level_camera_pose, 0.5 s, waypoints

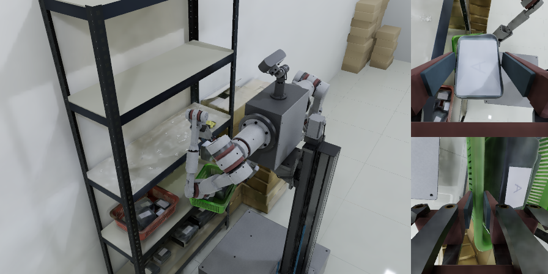R 191 1482 1667, -42 89 17, -82 -46 34, 14. L 25 1074 1512, 30 83 47, 86 -3 -51, 64. Camera 1145, 0 56 83, 100 0 0
R548870667458589517418454534014 L506768628530583547586497449064

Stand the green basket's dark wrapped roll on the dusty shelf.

R548870667458589517418454534000 L493755640499583556600502498023
